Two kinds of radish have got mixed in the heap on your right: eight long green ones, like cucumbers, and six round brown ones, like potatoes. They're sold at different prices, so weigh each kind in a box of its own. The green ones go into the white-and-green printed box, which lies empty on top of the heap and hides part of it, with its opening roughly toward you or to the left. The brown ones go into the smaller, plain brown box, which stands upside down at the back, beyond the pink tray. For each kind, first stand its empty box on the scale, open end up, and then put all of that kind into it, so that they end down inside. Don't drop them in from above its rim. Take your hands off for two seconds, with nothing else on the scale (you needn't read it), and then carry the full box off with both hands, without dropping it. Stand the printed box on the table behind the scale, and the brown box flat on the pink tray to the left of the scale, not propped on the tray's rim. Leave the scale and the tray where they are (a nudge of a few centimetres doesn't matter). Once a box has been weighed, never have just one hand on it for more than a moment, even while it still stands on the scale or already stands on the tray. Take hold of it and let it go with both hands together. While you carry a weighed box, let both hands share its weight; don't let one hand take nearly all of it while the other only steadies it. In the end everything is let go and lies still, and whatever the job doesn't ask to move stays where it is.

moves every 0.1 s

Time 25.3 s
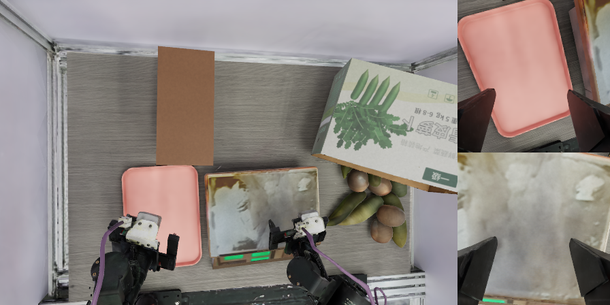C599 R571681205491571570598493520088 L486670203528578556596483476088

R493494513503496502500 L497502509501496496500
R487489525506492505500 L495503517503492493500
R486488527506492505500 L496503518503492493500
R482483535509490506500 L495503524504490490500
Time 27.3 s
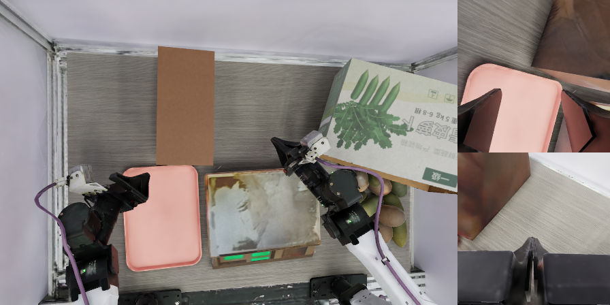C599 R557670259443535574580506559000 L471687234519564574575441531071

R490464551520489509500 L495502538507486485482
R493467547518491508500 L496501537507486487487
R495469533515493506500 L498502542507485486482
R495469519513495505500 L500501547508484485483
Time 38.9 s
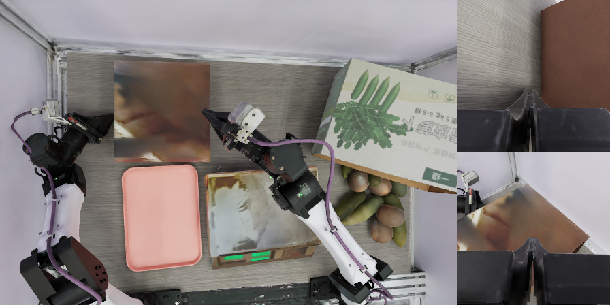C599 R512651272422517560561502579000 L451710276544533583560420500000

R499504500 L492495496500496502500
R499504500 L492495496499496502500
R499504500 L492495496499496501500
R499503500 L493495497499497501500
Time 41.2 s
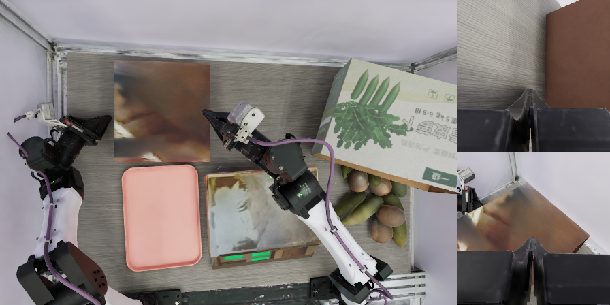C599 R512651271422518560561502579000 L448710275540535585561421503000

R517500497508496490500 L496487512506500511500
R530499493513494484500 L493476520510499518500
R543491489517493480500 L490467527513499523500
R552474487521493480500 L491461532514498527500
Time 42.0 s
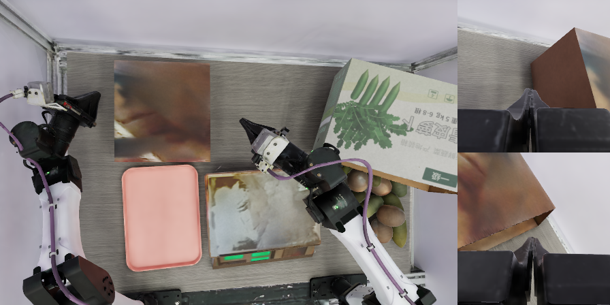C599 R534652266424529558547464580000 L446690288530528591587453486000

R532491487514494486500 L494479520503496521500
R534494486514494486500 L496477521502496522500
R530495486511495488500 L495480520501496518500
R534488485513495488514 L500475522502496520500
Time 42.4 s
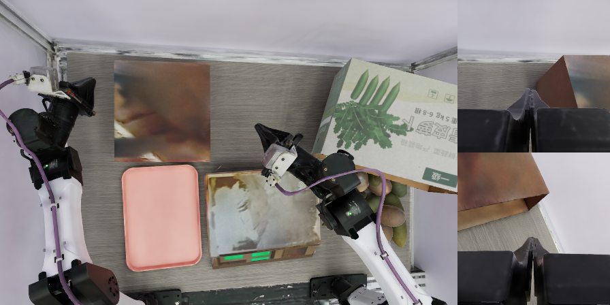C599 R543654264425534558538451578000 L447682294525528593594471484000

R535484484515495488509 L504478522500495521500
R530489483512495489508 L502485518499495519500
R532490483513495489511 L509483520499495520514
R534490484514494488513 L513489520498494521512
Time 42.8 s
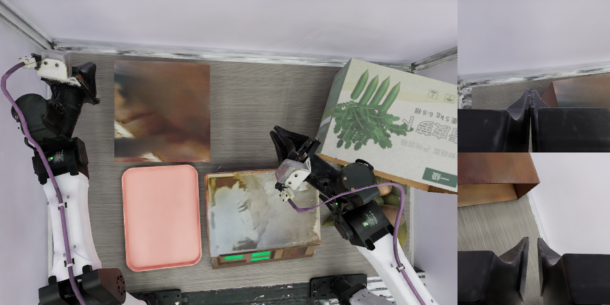C599 R551652260427535559530439573016 L450672300519529594598490483006

R530495484511495489510 L510496517497493519512
R534493482513495488517 L514499517497493518510
R537493479515494487517 L516509516496493517510
R537497477514494486512 L512515514495492516507
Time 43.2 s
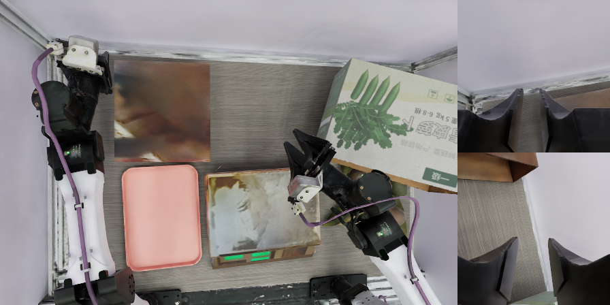C599 R562652256429537560520429568038 L458663305513528595599508485021

R539495477516494486518 L515517515495492516510
R539494478518494486517 L517523514494492516509
R536499477516494487513 L516527514493491515507
R537500476517495487516 L518529512493491516510
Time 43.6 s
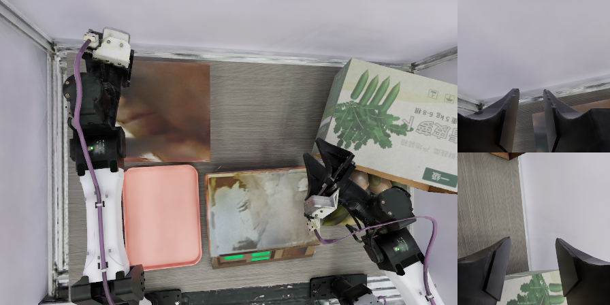C599 R574653250432538563508419558057 L467659308506528596597522487032

R537499476518495487515 L519528510493491516509
R535501476517495487511 L517526508494491516506
R536501476518494487500 L519525506494490516509
R536501477519494487500 L519524505495490516509
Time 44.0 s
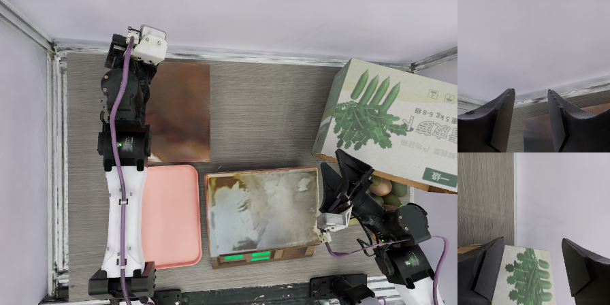C599 R586654243435536567496410544070 L476657309499529596593536490044

R534504477518494488500 L518524504495490515507
R534506478518495488500 L519525502495489516509
R534506478519494488500 L519525500495489517508
R531507480518495488500 L516525499495489517506
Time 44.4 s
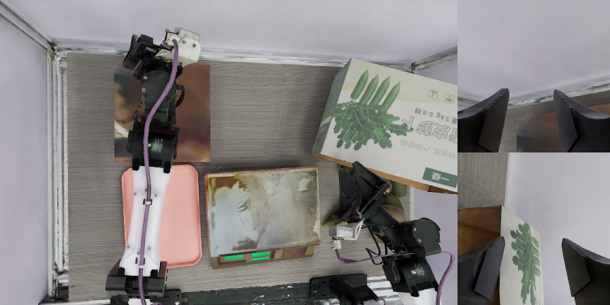C599 R599656237438532572486406530070 L486656309492528596587549493055

R532509482518495488500 L520524496495488518511
R532510483518495488500 L523523493496487520510
R532512484517496489500 L524522491496487520507
R528514485512498491500 L528523488496487521500
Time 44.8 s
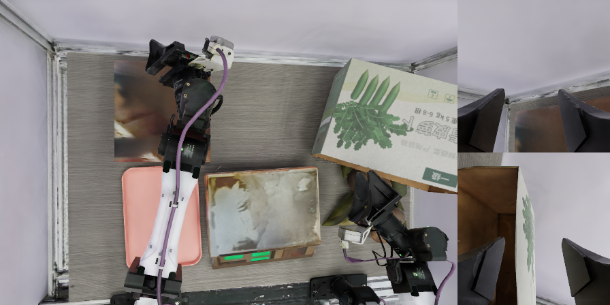C599 R612660233442527576476404516070 L497655305482526595578563497066

R523514487508499493500 L529524487496487521500
R518513488505499495500 L525524487497487520500
R511510491503499497500 L526524485497487520500
R503508492 L526522483498487520500
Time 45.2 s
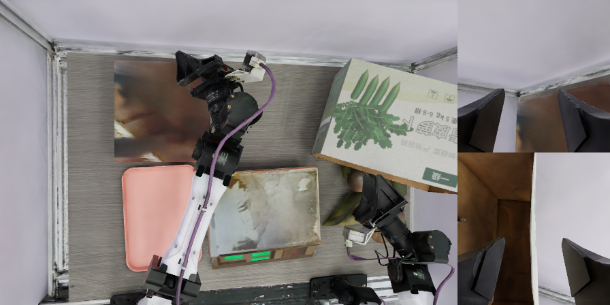C599 R619663232445526579471405511070 L508656300473524593565576499066

R497505494 L516522488498488515500
R497505494 L516525484498487516500
R497506494 L517527481497486518500
R497507494 L512526485498488515500
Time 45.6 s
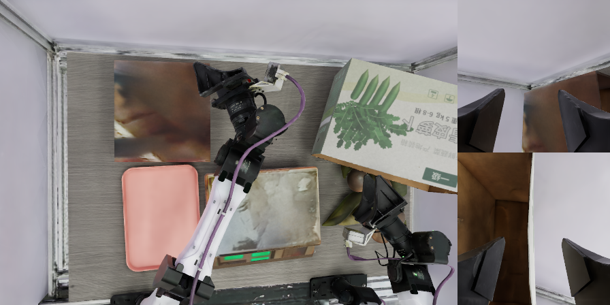C599 R618663231444525579471405509070 L516655295465519592554584503066

R498507495 L514533480496487517500
R499505497 L517540476495487519500
R500504499 L510541480494487516500
R500503499 L511549476492487518500
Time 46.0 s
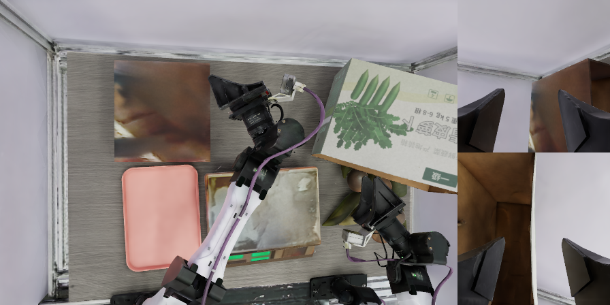C599 R618663230443525578471405509070 L523657289458515590542591505066

R500503499 L510553473491486520500
R500503500 L504548478493487517500
L503552474492486519500
L500553473491486519500
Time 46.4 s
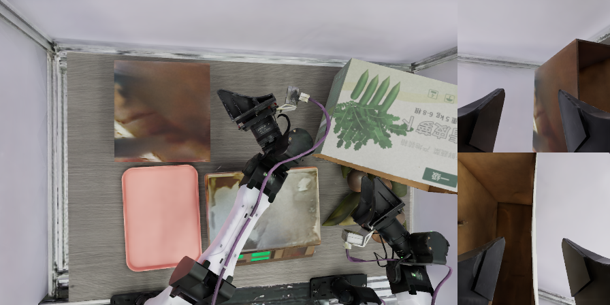C599 R618664230443525578471405509070 L526663282450512586529596503066

L496550476492486516500
L496550477492487516500
L495548478493488514500
L495547478493488514500
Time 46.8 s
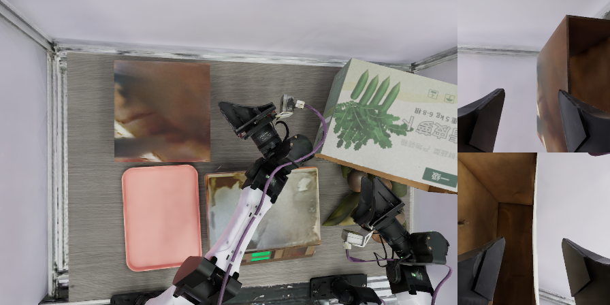C599 R618664230443525578471405510070 L526669277443510582518598500066

L496546480493489513500
L497542483493491512500
L496540485494492510500
L496539486494493510500
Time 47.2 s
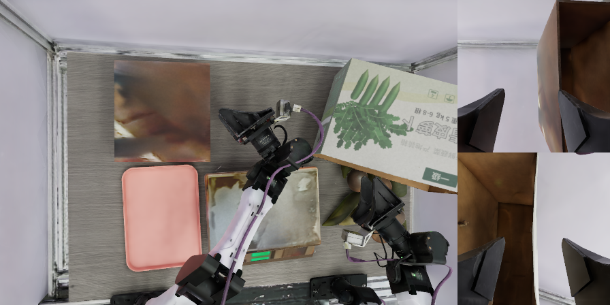C599 R618664230443525578471405510070 L526672274440509579512599497066

L496539487494493509500
L497539487494494509500
L498540487494494509500
L498539488494495509500
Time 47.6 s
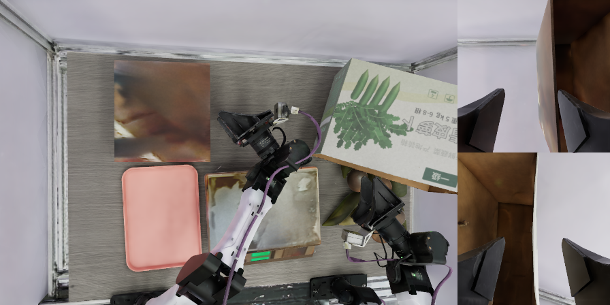C599 R618664230443525578471405510070 L526675272439509578509600496066

L498536490495495508500
L497533491495495507500
L497532492496495506500
L497532492496495506500
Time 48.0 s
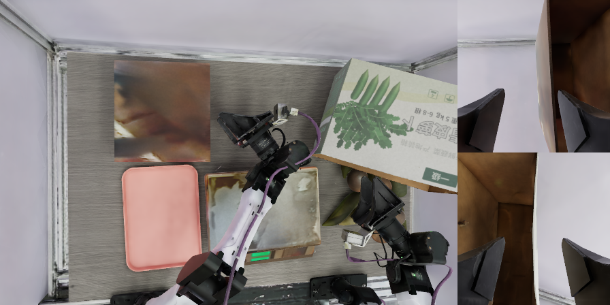C599 R618664230443525578471405510070 L526676272438508578507600495066

L497532492496495506500
L497530492496495505500
L498521494497497504500
L498507496
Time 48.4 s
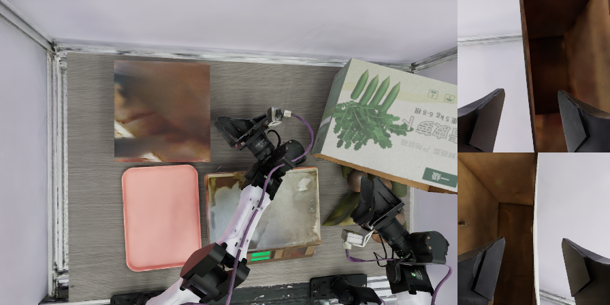C599 R618664230443526578471405510070 L525685270435508576502600491066

L498497498
L499493500
L500493501
L500494501
L500494501
L500494501
L500494501
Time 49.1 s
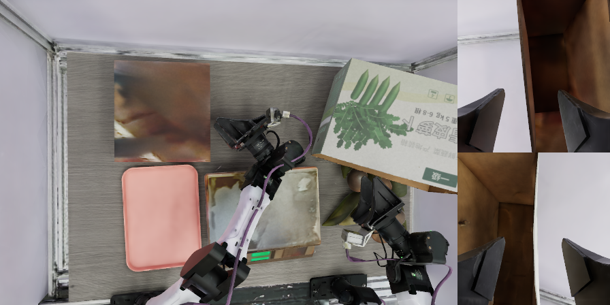C599 R618664230443526578471405510070 L525685269435508575502600491066

L500494501
L500494501
L500495501
L500495501
L500495501
L500495501
L500495501
L500495501
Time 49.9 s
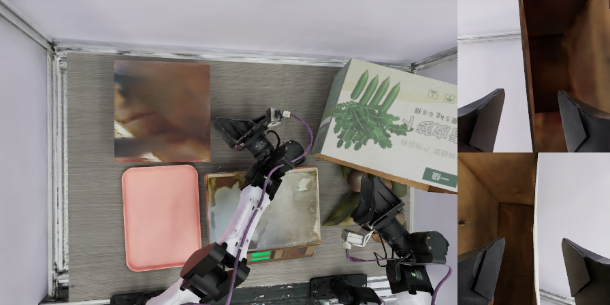C599 R618664230443526578471405510070 L525684269435508575502600491066

L500496501
hold
hold
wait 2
R500499513500500500493 L490501506
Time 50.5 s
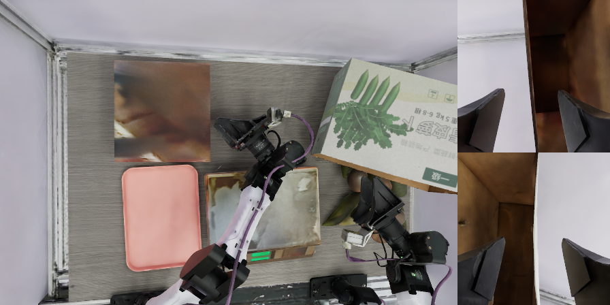C599 R618665230443526578471405510069 L525683269435508575503600492066

R499499525501500500493 L479500512500501498500
R499498537502501500482 L469500516500502498486
R498490543505501499487 L459499518499501499486
R495484536506500500485 L462500515499500500483
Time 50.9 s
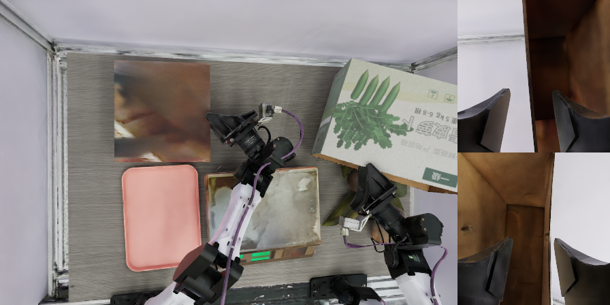C599 R618670239443530577471406515050 L517683273435509576505600492051

R496483528505500500493 L471501511499500501492
R497484516505500501486 L487502505499501501485
R497486509504500501490 L495504502498502502490
R496487505504499501493 L501503500498502502493
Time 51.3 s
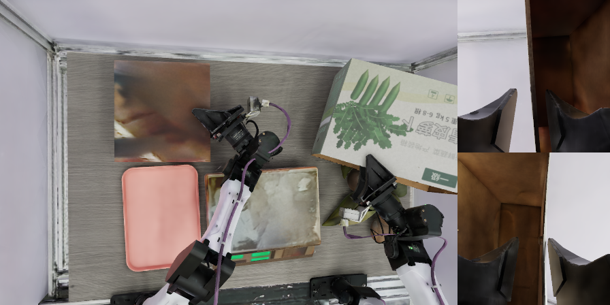C599 R618669244444528578470406513036 L510683275434509575506600493036

R496488504503499501500 L501502500
R496489504503499501500 L501502499
R496489504503499501500 L501502499
R497489504502500501490 L500502499498501501490
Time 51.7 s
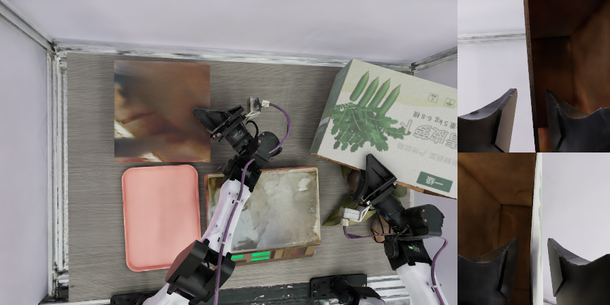C599 R618667244443527578470405512034 L510683275435509575505600492034

R498492503502500501490 L500502499499500501490
R499495502501500501493 L501501500499500500493
hold
hold
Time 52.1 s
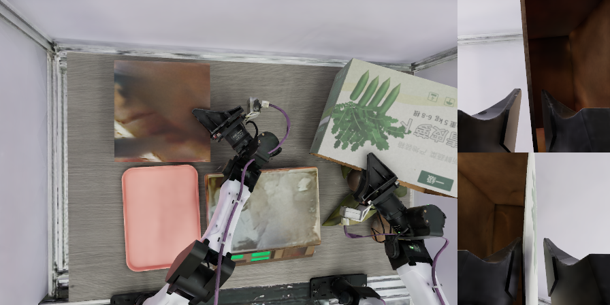C599 R617665245443526578471405510026 L510684275435510575505599491026

hold
R500501499500500500474 L501500500500500500474
R500501499500500500474 L501499500501500499474
R500501500500500500483 L501499500501500499484
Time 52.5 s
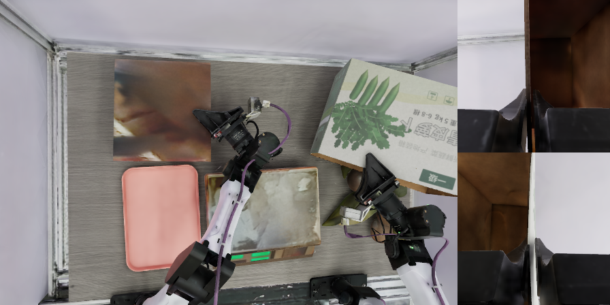C599 R617665245443525578471405510005 L510682275435509575506600493005

R501502499499500500495 L500505499499499501495
R501502499499500500495 L501511500
R501503499499500500495 L501511500
R501502499 L501511500
R500497498 L499506500
R499492498 L497501500
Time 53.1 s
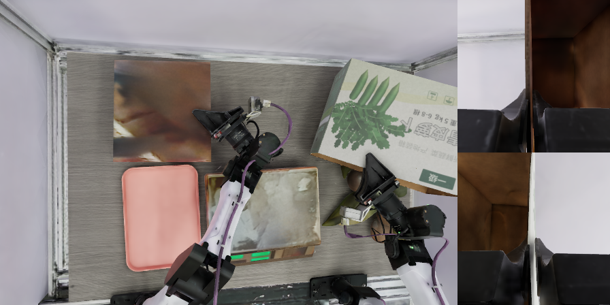C599 R617665245443525578471405510006 L510681275435509575506600493004

R498480496 L492490500
R497468493 L488480500
R495458491 L484470500
R494449490 L482460500
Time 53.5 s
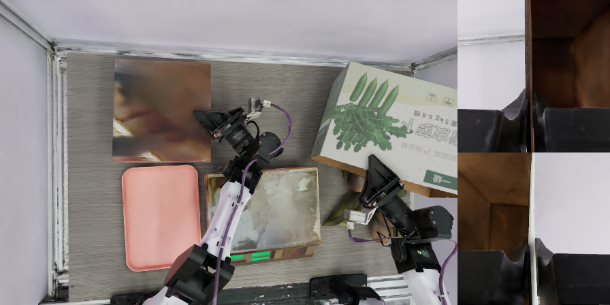C599 R617661244443529577473405516006 L510680275436511576505599490004

R494450493505500498495 L481457499
R495453495507500497495 L480455499
R497463497508499497495 L483461498503499499497
R498470498508499497495 L487467498504499499497
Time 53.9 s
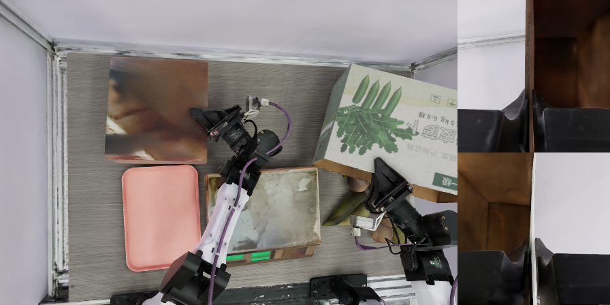C599 R616655243443531576474405519006 L508676276436512576504599487004

R498473499509499497495 L490470498504499499497
R498472499511499496495 L490472498504498499497
R498472499511499496495 L490472497505498499497
R498472499511499496495 L490471497505498499497
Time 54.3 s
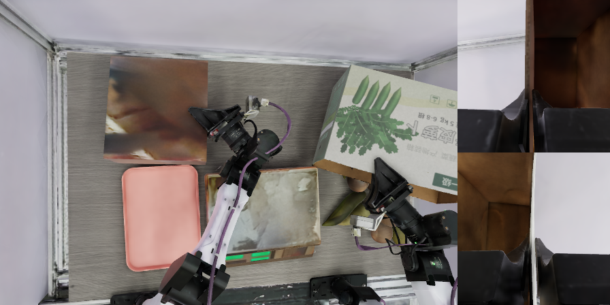C599 R616655242443531576474405520006 L507675276437513576504599487004

R498473500510499497495 L490472498505498498497
R498476501509499497495 L492476499505498499497
R499483502507499497495 L496486499503499499497
R500491502505499498495 L499497500
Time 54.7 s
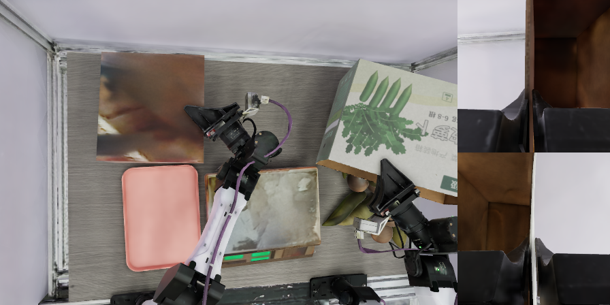C599 R615649242443527578472405513006 L505667276436510576506599492004

R500497501503500498495 L501505499
L502506499
L502506499
R500502500 L502506499
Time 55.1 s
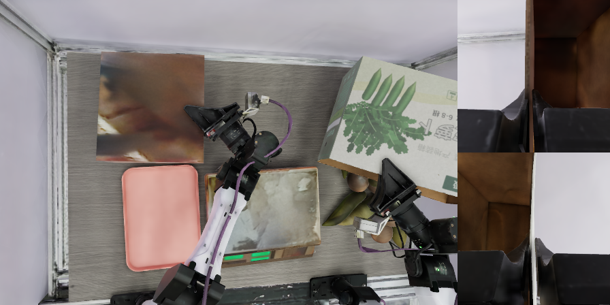C599 R615648242443526578471405511006 L505667276436510576506599492004

R500503500 L501506500
R500503500 L500506500
R500504500 L500506500
R500504500 L500506500
R500504500 L500506500
R500504500 L500506500
R500504500 L500506500
R500504500 L501505500
R500503500 L500505500
R500503500 L500504501
R500503500 L500504501
R494497497492502505495 L494503502500500495497
R487491495484504509495 L488502503501501489497
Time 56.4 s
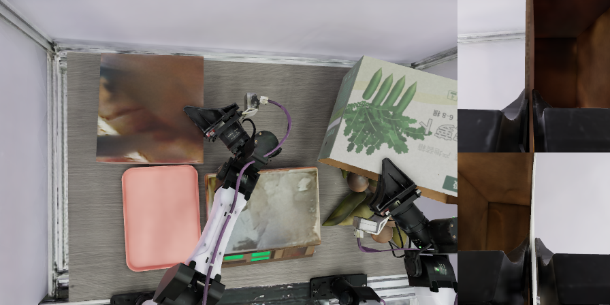C599 R615648242444527578471405513006 L505669275435511575506599491004

R479480491479505512495 L481497504501502482497
R475466488478506513495 L474490505502503477497
R480465486481507512495 L475480504504503477497
R482468485480508512495 L477465503506502475497
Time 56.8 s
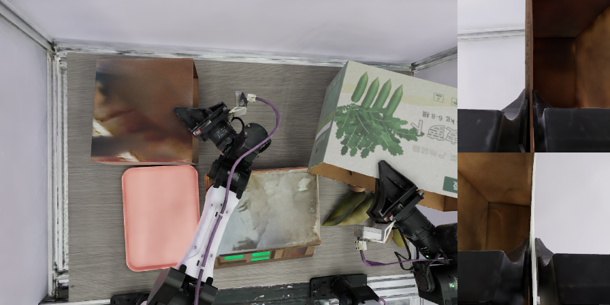C599 R605638241442532574481405526006 L498672275437522574520597488004

R484473484478509512495 L478466504506502474497
R482474485476509512495 L481470505504502474497
R480474486475508513495 L480472505503502472497
R478480487473508514495 L480472505503503470497
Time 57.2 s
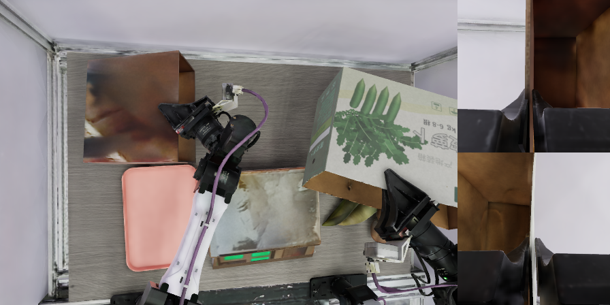C599 R597623237441535572492408538006 L490665276439531573537592492004

R482491488473508513495 L483475504502503472497
R480495486471508513495 L483476504502503470497
R478494484470509514495 L484477504501503468497
R483497486475508511495 L491481503501504472497
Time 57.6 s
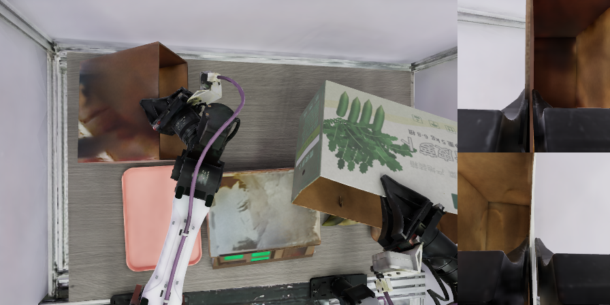C599 R589615235438541567504416555006 L480659277444542571555583494004

R480497484474508512495 L491482504501504469497
R479499482473509513495 L493483505500504468497
R474498481470509514495 L490483507500504465497
R471500480469509515495 L488486509501504463497
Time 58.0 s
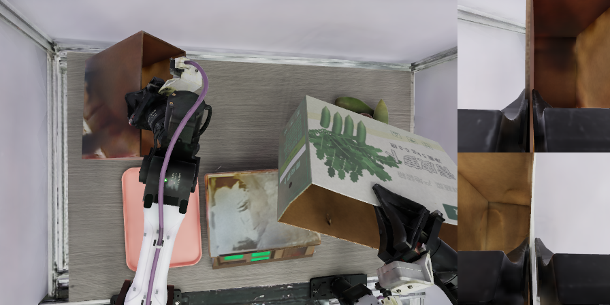C599 R579609232435544562515428567006 L475652279457555572575566495004

R472507479467509515495 L481493506502503464497
R474513479466510515495 L480495503503503465497
R475519480465510514495 L482494501505504465497
R474522480465510514495 L486489503508504465497
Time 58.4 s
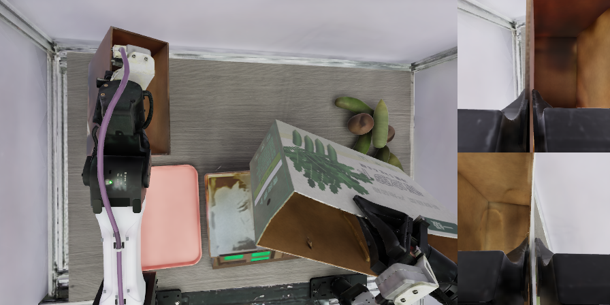C599 R569607228431547555528447580006 L462653280470565570590543498004

R473525482465510513495 L488489502508505464497
R472526483465510513495 L489489499508505464497
R470530488465509513495 L492491496508506467497
R468533492466509512495 L494493495509505471497
